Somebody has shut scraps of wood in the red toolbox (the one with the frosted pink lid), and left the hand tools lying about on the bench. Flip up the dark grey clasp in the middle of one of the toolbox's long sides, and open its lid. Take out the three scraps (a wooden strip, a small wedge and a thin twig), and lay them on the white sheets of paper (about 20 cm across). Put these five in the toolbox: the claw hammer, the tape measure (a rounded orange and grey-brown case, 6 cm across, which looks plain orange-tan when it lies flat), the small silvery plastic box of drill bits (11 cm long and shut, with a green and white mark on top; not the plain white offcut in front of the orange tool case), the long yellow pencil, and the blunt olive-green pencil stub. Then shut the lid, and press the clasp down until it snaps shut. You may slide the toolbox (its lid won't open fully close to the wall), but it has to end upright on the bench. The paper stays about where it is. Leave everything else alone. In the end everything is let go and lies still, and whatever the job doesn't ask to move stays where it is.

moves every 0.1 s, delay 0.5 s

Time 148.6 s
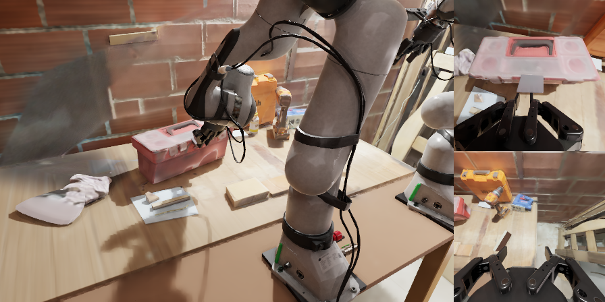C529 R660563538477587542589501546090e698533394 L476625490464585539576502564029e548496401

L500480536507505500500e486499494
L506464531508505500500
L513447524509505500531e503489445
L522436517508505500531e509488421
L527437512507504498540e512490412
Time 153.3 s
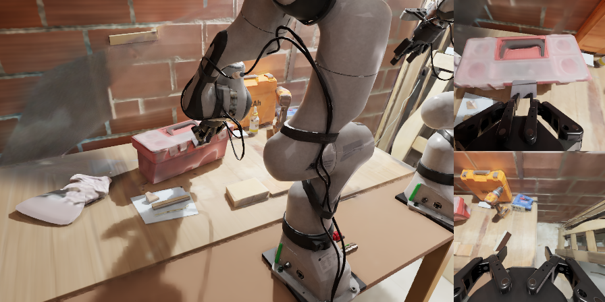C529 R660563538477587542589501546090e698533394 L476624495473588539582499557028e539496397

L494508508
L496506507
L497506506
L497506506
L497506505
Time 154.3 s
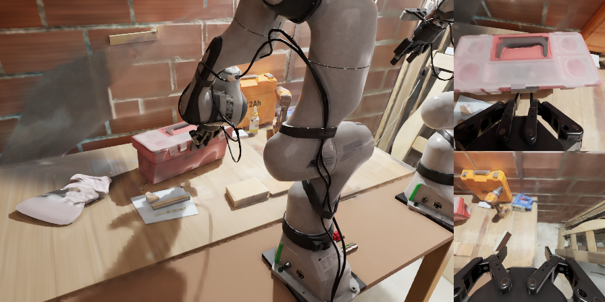C529 R660563538477587542589501546090e698533394 L474629499473588539581499558028e536497405

L497497501
L502491495
L506484489
L511475483501500501518
L515466477501500501518
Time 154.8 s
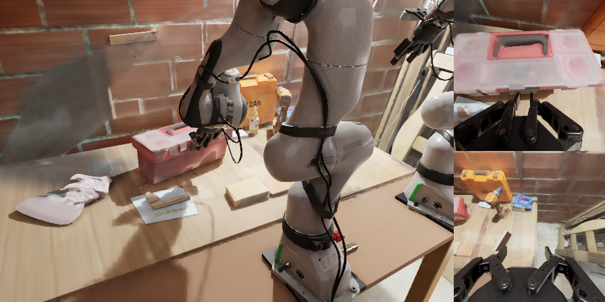C529 R660563538477587542589501546090e698533394 L474631499473588539582499558028e535498407

L519457472500500500540
L523454468500500500534
L524460470500500499538
L524468473500500499528
L521482478500501498516
L518492484
L516498487
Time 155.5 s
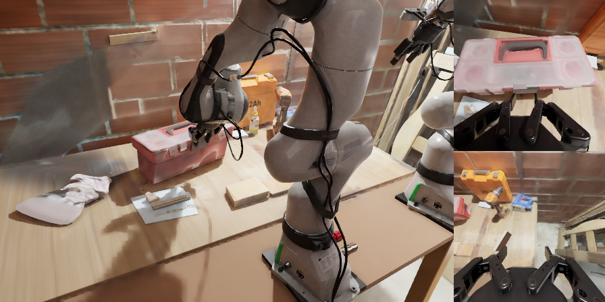C529 R660563538477587542589501546090e698533394 L474624497472587540581500558051e538497400

L514501490
L514501491
L513500491
L511499491
L508496493
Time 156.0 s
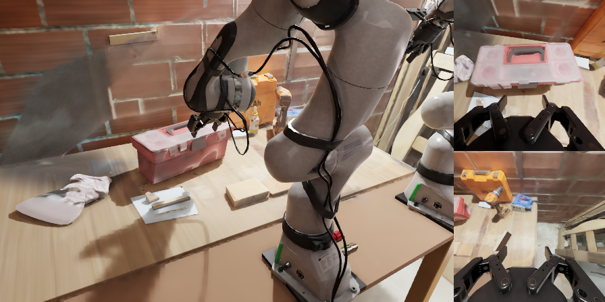C529 R660563538477587542589501546090e698533394 L476615492471587541581500558084e544496385

L505495495
L502496498
hold
L498501501
L497502501
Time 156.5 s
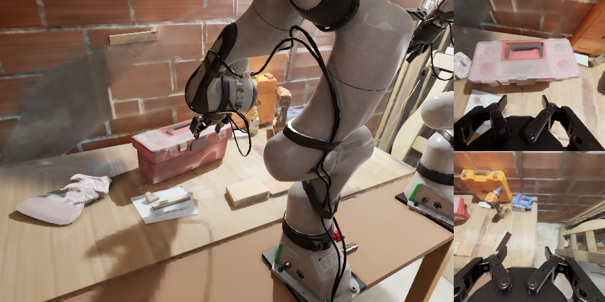C529 R660563538477587543589501546090e698533394 L479616491473588540582499558084e544496384

L497503501
L497503501
L497503501
L497503501
L497503501
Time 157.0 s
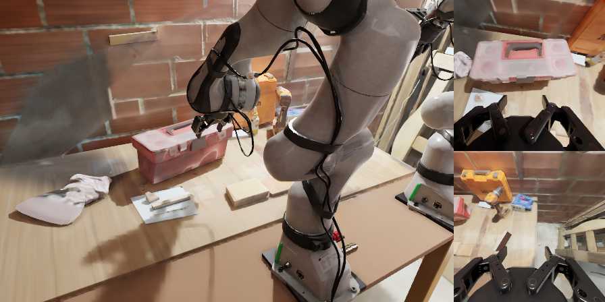C529 R660563538477587543589501546090e698533394 L481614490473587540582498558084e546497380

L497503502
L497502502
L497501502
L497499503
L497498503
L497497503
L498498502
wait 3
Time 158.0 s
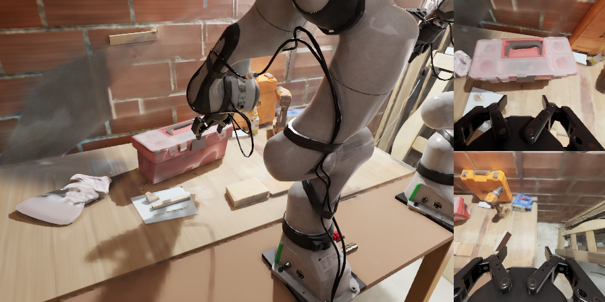C529 R660563538477587543589501546090e698533394 L480615489474588540582499558084e545496381

hold
hold
hold
hold
hold
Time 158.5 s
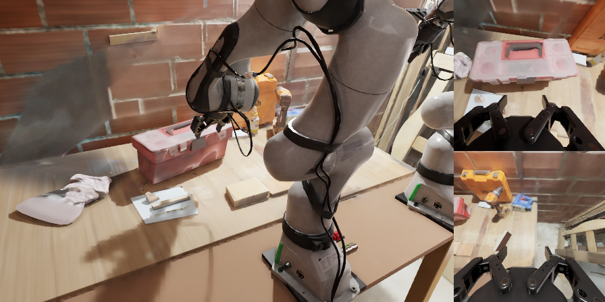C529 R660563538477587543589501546090e698533394 L480615490473588540582499557084e545496381

hold
hold
hold
hold
hold
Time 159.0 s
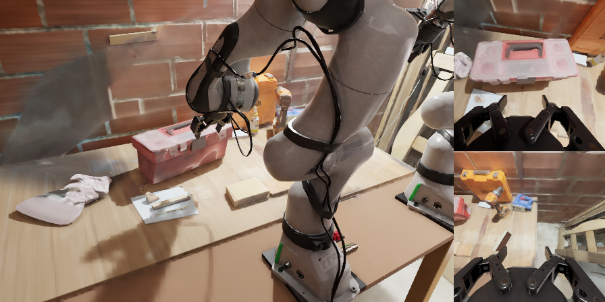C529 R660563538477587543589501546090e698533394 L480615490473588540582499557084e545496381

hold
hold
hold
hold
hold
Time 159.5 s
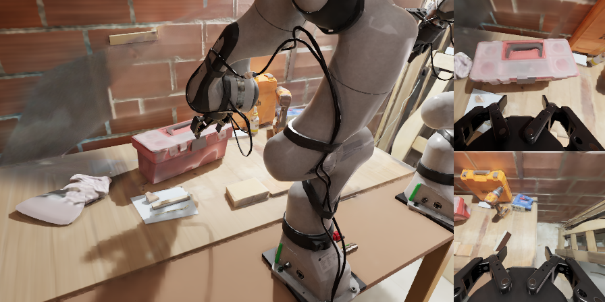C529 R660563538477587543589501546090e698533394 L480615490473588540582499557084e545496381

done
